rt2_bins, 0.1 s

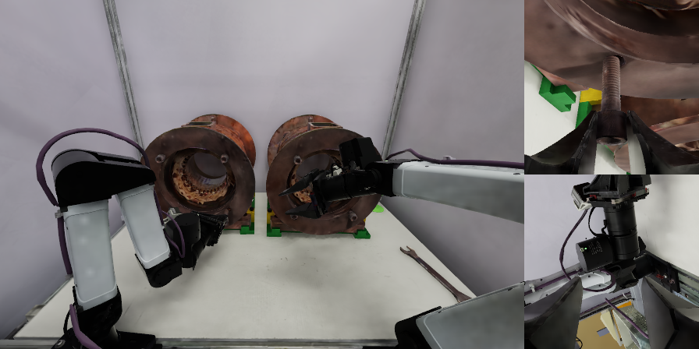R 237 -65 239, 37 82 -43, -22 -38 -90, 45. L 327 138 110, 100 -1 -5, 5 -32 95, 22. Camera -238 -42 500, 93 8 -37, 9 -100 0

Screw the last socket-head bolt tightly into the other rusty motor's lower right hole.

0 128 128 128 128 128 128 129 129 128 128 128 127 129 255
